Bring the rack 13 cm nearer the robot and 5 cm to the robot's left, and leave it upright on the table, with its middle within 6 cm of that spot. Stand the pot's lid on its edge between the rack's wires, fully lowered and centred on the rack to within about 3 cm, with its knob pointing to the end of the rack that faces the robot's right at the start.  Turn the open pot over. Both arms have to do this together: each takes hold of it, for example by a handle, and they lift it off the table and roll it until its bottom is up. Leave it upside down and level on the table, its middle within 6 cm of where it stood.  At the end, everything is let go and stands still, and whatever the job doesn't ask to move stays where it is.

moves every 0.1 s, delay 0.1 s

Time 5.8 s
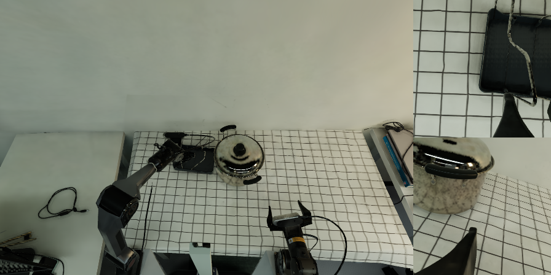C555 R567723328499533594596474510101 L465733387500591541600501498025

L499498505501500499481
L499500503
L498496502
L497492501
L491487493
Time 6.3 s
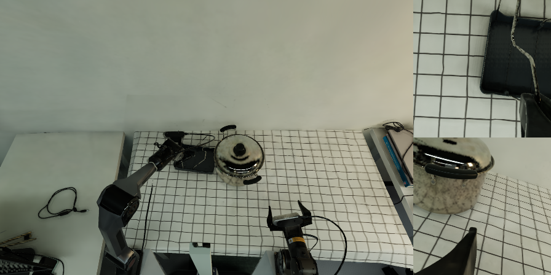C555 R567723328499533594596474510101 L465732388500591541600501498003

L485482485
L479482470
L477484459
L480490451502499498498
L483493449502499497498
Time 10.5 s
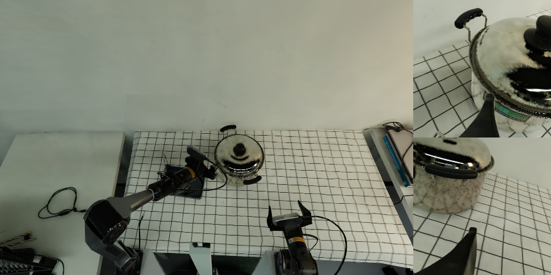C555 R567723328499533594596474510101 L507718375564541565574492433063

L543480515524506489500
L530482512518503491500
L516485509511500494500
L507488507506499496500
L502489506503499497500
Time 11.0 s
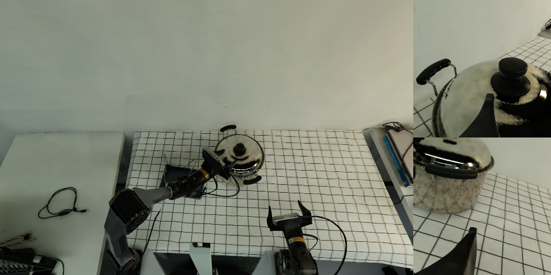C555 R567723328499533594596474510101 L519716377572521567568501427063

L501490506501499497500
L500491506501499497500
L500491506501499497500
L500493505
L499496504
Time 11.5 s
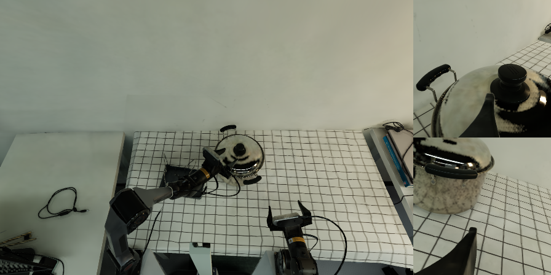C555 R567723328499533594596474510101 L520714378572518567568501427063

L499498502
hold
hold
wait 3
L503502503500499500493
L505504506501499500493
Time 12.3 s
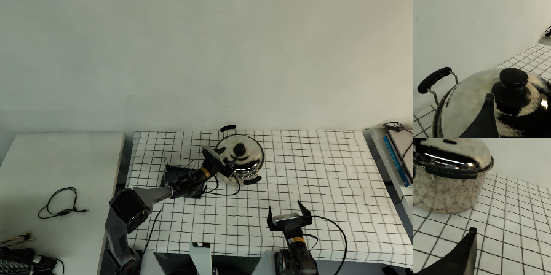C555 R567723328499533594596474510101 L520713379572518567569500427060

L511508512501500500495
L516511517
L520512520502500499500
L522511521
L519507519502500498500
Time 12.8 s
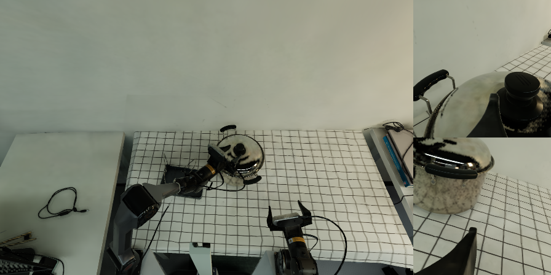C555 R567723328499533594596474510101 L526717385572516568569500427056

L517503516503500498500
L512501511
L508500507
L504502503
L502504501
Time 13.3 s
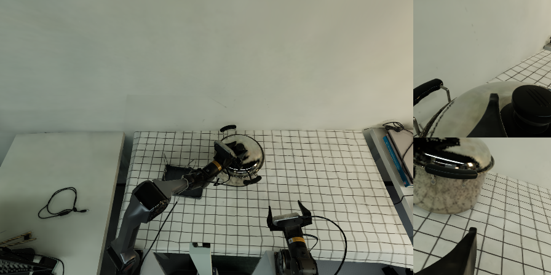C555 R567723328499533594596474510101 L532719390572513568569500427056

L501504500500500501460
L500502500500500501460
L500502500499500501460
L500504499499500501464
L501499499499500501464
